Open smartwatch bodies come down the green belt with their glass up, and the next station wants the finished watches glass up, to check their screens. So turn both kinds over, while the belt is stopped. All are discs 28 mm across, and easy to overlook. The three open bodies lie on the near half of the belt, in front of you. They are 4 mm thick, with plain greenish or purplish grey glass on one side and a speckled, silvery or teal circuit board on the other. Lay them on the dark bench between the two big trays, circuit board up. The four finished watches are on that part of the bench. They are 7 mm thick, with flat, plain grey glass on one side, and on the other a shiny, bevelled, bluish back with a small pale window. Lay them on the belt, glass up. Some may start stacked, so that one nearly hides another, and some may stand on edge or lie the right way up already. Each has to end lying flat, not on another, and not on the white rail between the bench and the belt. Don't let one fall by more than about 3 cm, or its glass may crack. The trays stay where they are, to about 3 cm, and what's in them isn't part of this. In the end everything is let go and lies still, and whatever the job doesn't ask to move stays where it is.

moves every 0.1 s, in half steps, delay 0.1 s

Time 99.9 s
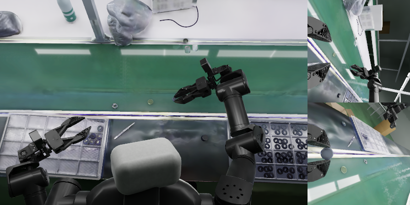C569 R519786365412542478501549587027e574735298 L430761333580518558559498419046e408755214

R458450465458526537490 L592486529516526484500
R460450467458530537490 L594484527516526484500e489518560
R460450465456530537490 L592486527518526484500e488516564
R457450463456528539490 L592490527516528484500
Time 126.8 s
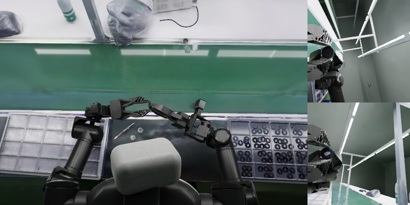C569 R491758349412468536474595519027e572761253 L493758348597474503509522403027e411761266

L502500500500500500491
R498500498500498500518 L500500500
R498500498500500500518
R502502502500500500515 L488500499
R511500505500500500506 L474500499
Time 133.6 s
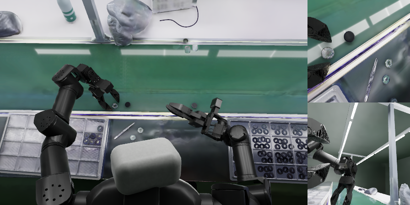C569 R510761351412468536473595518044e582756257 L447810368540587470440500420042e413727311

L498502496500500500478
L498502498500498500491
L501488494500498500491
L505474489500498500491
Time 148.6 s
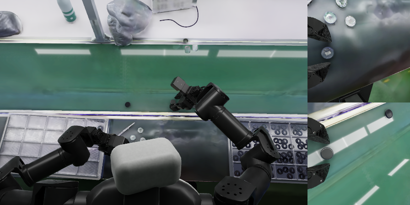C569 R519810372458587526552499585044e587737288 L464810307548587486471500404045e372734262

R498480498490504517500 L500502500500500500472
R502460496484510532500 L500502500500500500478
R501446490477514545500 L500502500500500500491
R505440487476518549500 L500486504501498492491
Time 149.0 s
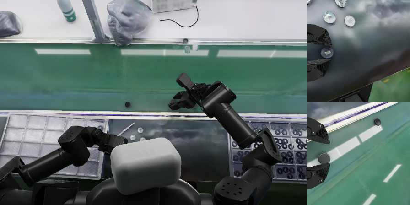C569 R517804370443580520554517583044e588737286 L465810307548586486471500404027e371734261

R502440484474518551500 L503470506502496482491
R497440478474516551500 L508438529502494464490
R497442478474516549500 L516414548502492449490
R493442475474516551500 L517408573504490447490
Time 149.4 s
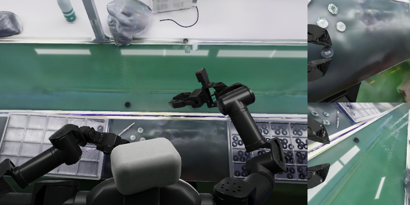C569 R515791366419557514549552570044e591739281 L469800309566574487474506404027e369730259

R493444473472516552500e488534465 L523408576504490445490
R488448469472516552500e481540462 L532410581503490443490
R485444472474516551500 L534414581503490441490e556578497
R482448470472516552500 L540414584503490441490e575590507
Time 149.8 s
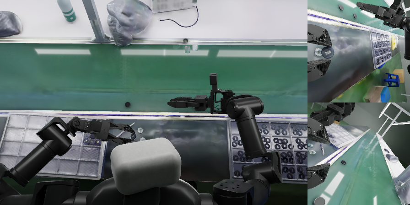C569 R512778360405526515530579553044e589745274 L475782324590542492484516403027e372735257

R479450472472516552500 L544414585503488439490
R472454471472516552500 L550418585505490439490
R471456473472516552500 L554426582503490441490
R463462474474514549500 L552446564502492449490
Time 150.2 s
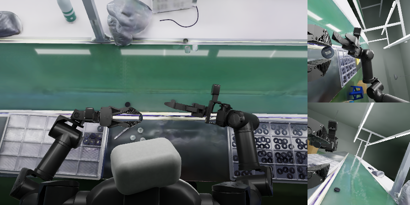C569 R505766353404489526498595531044e580754263 L485763342600495500502522402027e391752262

R457466477476514549500 L548464547501494460490
R453474481482510536500 L533482526501496474490
R454484487486506522500 L522490514502498486490
R465484494495504511500 L509496507501500494490
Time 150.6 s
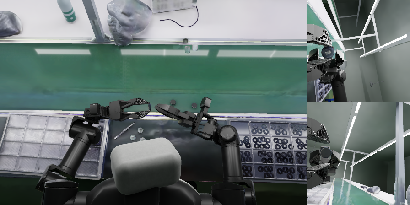C569 R497761350411471534476595520044e570761255 L492759348597476503509521403027e405759267

R473488495 L502494504
R484494498 L498494500
R490494497e518496498 L498494500
R496498498e520494500 L500494500
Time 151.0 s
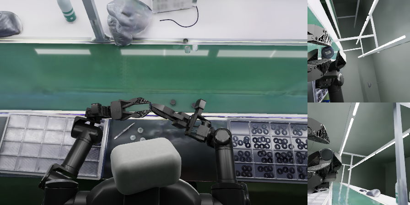C569 R492759349413468536473594519044e566763253 L493759348597474503509521403027e407759268

R497504494 L500494500
L500496500
L500496500
hold
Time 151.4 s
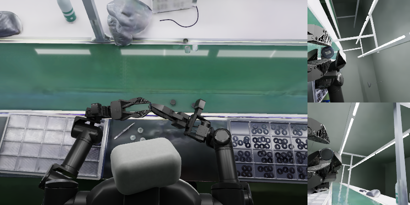C569 R491759349412468536473595519044e568762253 L493759348597474503509521403027e407759268

hold
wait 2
R502500500500500500472
R502502498500500500472
R502502498500500500479
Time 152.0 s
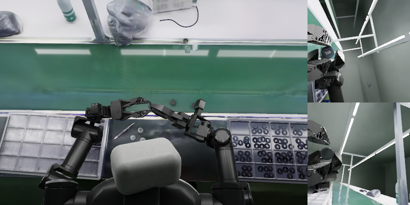C569 R491759349412468536473595519032e568762253 L493759348596474503509522403027e407759268

R502500500500500500490
R500500500500500500490
R500500500500500500490
R502500500 L498500500500500500519
L498500500500500500519
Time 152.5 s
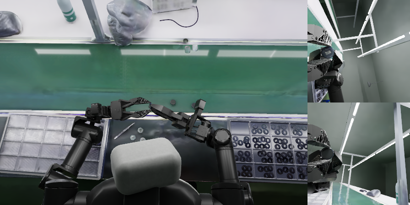C569 R492759349412468536473595519027e568762253 L493759348596474503509522403028e407759268

R508504501 L494500501500500500516
R517506504 L490498499500500500507
R528522515505498489490e537484526 L480496498
R537530526510496481490e548476545 L471494495498498502500
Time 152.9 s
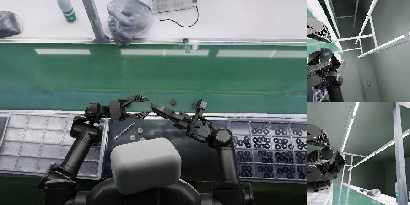C569 R494761349412469535474595519027e570761254 L492758348596474503509522403045e406759267

R534540534520490461490 L465496494
R527544537528486448490 L463496494498498502500
R523540542532484444490 L463498494498498504500
R519544540531482442490 L463496494497498504500
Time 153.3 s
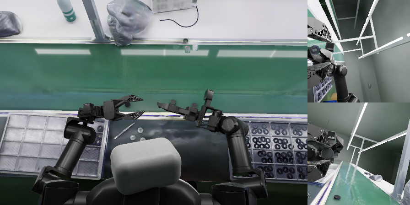C569 R501771355404492525501595532027e580754265 L485756348597475504510521403045e401758265

R513548539531482442490 L463496496
R511546539531482442490 L465496496498498504500
R506548536531482442490 L465496496497498504500
R506548536533482442490 L463496496497498504500
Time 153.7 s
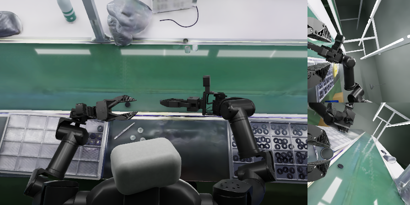C569 R504783362406530516533578553027e585746277 L478755347597477506511520403045e396755262

R504552532532482444490 L463498496e484494482
R502552530532482444490e486484536 L464496498498496504500e486494482
R501554526531482442490e482488532 L464494500496496502500
R494552521531482442490 L464496498497498504500
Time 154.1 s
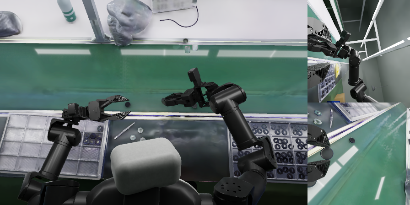C569 R507796369425564516553544572027e585741285 L470754347598480508512519403045e392754260

R496550515530482444490 L465498496
R493546511528480448490 L465498496498498504500
R493534505520486463490 L471500497
R490524501513490476490 L478500499498498502500
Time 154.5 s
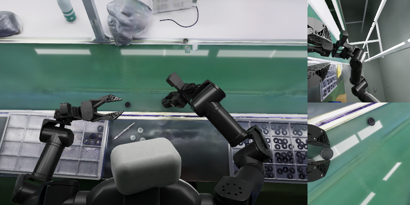C569 R508807372451584524554508584027e581739290 L464753347598482510513518402045e387751258

R496514502507496487490 L488500497
R494506501 L492502497
R498500502 L496502498
hold
